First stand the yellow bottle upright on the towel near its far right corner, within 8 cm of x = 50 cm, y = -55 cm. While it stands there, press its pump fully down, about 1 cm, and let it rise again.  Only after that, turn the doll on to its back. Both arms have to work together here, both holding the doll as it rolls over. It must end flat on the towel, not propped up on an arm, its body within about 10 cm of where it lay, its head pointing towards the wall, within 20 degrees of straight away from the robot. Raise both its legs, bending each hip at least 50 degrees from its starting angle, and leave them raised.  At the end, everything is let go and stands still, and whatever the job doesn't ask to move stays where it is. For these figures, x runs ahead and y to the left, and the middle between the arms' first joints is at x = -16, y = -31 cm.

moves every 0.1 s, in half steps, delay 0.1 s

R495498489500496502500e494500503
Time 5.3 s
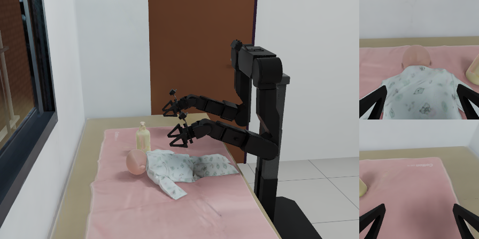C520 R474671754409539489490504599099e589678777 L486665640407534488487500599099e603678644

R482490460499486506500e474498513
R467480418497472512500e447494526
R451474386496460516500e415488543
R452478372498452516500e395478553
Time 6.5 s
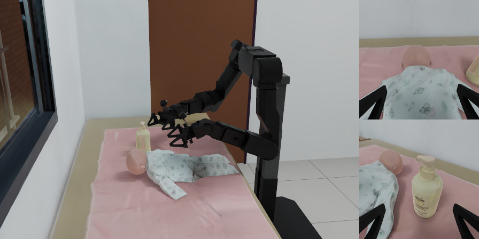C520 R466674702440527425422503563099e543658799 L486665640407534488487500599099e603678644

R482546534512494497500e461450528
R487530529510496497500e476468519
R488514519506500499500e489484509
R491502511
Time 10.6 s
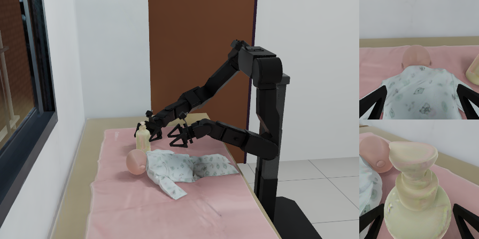C520 R450684689444534424420500560092e523649785 L486665640407534488487500599099e603678644

R500500500500500500465
R500500502500500500480
R500500502500500500481
R500500502500500500481
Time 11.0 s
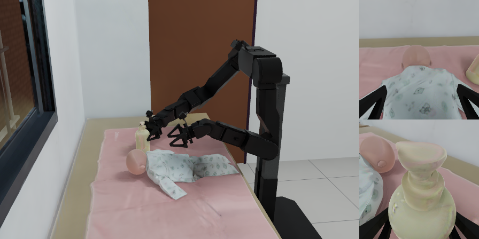C520 R451684689445534424419500559069e523649786 L486665640407534488487500599099e603678644

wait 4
R490462519500502500490
R480424538500504500490
R467432563498514504490
R451440575495524509490
R458458566495524507490
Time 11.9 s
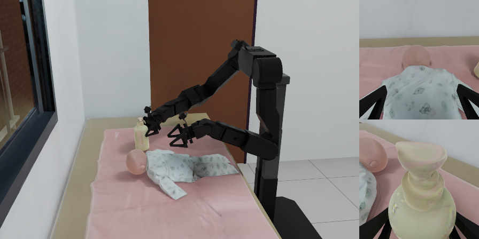C520 R446679698440538430424500565069e524648790 L486665640407534488487500599099e603678644

R471472557496520504490
R475482562496520502490
R472488569496522502490
R487492547496514502490
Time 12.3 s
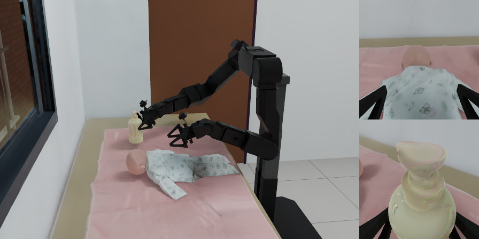C520 R438675710428536440436499577069e525647794 L486665640407534488487500599099e603678644

R487490545496514502490
R478490554496518502490
R470486569496522502490
R465490579498526502490
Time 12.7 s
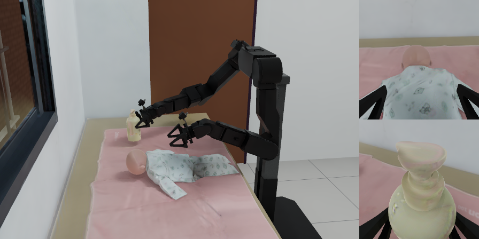C520 R433676720421536450447499585069e527647797 L486665640407534488487500599099e603678644

R464494583498526502490
R469500581498524502490
R482498554498516500490
R480502556500516500490
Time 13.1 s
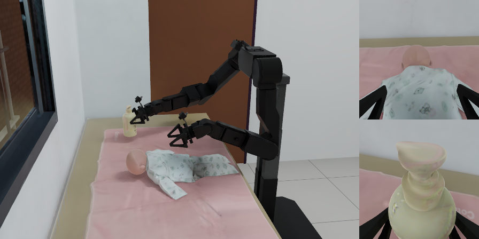C520 R427675732414535462459499591069e528647798 L486665640407534488487500599099e603678644

R475502564498520502490
R470502571498524502490
R480498552498518500490
R489508529498508500490
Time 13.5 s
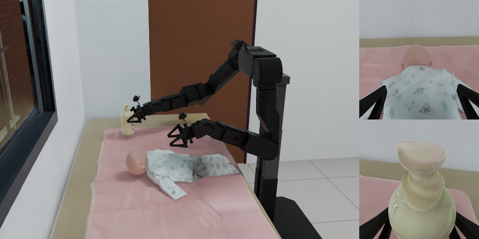C520 R423677743410536474472499596069e528647799 L486665640407534488487500599099e603678644

R490514517
R490522521
R490518519
R493510511
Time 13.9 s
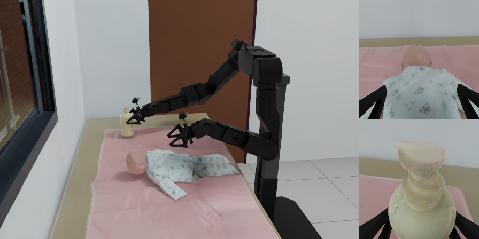C520 R421682748410536476474498596069e528647799 L486665640407534488487500599099e603678644

R493504505
R494500501
R494504501
R494506499496502502490
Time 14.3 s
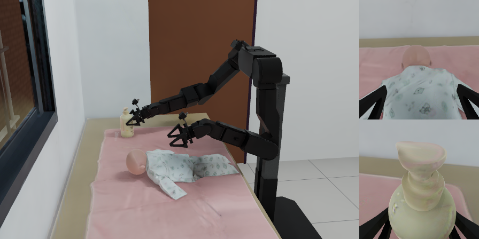C520 R420683749410535476473498596069e528647799 L486665640407534488487500599099e603678644

R494506501
R496506500
R498506500
R498506500
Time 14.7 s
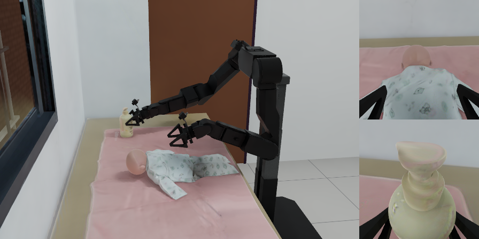C520 R420684749409534476474499596069e528647798 L486665640407534488487500599099e603678644

R498506500
R500506500
R502506500
R502504498
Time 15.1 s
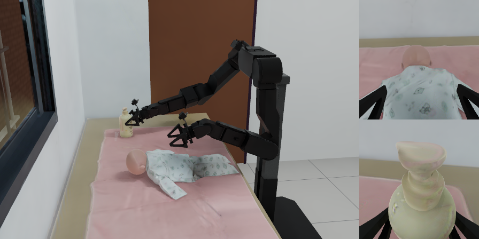C520 R419684749409534476474500597069e528647798 L486665640407534488487500599099e603678644

R502504500
R502504498
R502504500
R502504498
R502504498
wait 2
R500500500500500500531
R500500498500500500531
R500500498500500500524
R500496498500500502506
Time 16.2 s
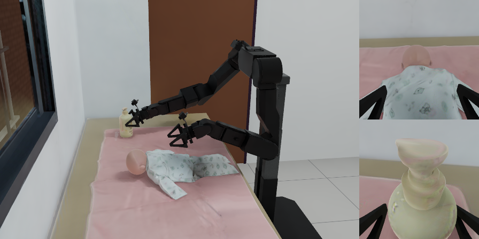C520 R419684749409534476475500597096e527647797 L486665640407534488487500599099e603678644

R500496500
hold
R500496500
R500460500
R500422500
R498392498499496506500
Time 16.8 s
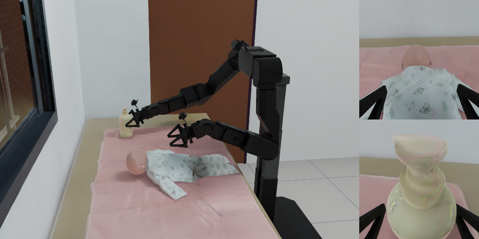C520 R420682748410537477475500597099e527647799 L486665640407534488487500599099e603678644

R495382511499498508500
R490394519499502508480
R491408511499500508480
R493426507501500506471
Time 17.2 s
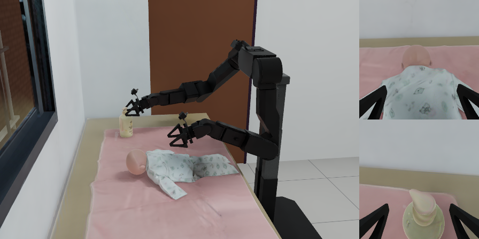C520 R420666748410536476474501597078e527643802 L486665640407534488487500599099e603678644

R493430511502500504482
R492448515501500506466
R492466517501502506476
R496490518502502502463
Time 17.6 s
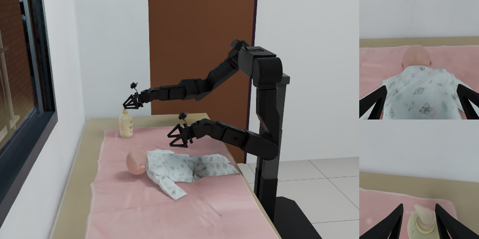C520 R420659747410535475473500596040e526641803 L486665640407534488487500599099e603678644

R496492516502502502477
R496496518502502502479
R496496516502502502491
R498498516
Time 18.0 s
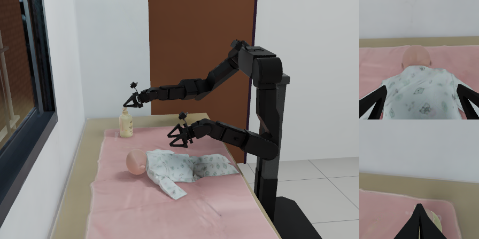C520 R419658747409535475474500596000e526641803 L486665640407534488487500599099e603678644

R498496514
R498496514
R498498514
R498498514
R498498514
R499498512
R499498506
hold
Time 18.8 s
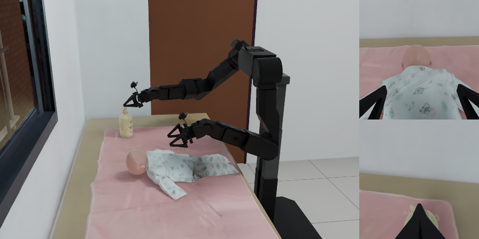C520 R419658749409534476474499597000e526641804 L486665640407534488487500599099e603678644

R500512500
R500526500
R504536498
R506546499
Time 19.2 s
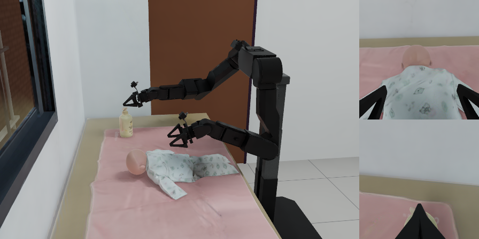C520 R419658749408532476474499597000e526641804 L486665640407534488487500599099e603678644

R513556495
R515560492499500494500
R515560488499498494500
R517568488501498490500
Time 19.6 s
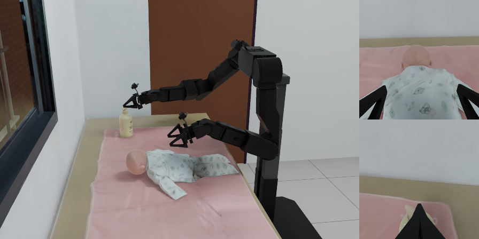C520 R418660750407529476475499597000e527642804 L486665640407534488487500599099e603678644

R519574488501500488500
R519574488501500488500
R521578488502500486500
R521580488502500486500
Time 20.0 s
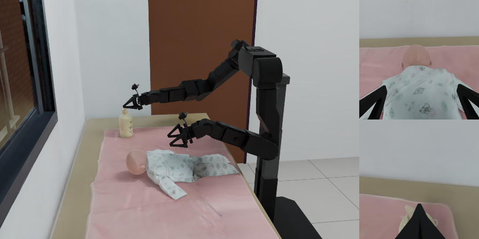C520 R418661750407527476475499597000e527643804 L486665640407534488487500599099e603678644

R521584488502500486500
R524586487502500486500
R524584487502500486500
R524580487502498484500
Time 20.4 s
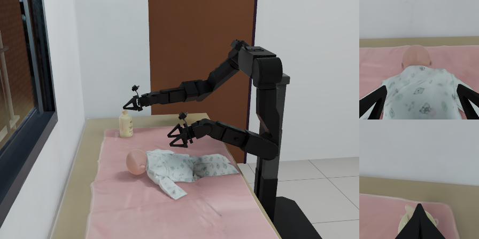C520 R418662750406526476475499597000e527643803 L486665640407534488487500599099e603678644

R523580489502500484500
R523578489502500484500
R525580489502500484500
R525580489502500484500
R525580489502500484500
R523578489502500484500
R526580487502498484500
R526584487502500484500
R527592489502500484500
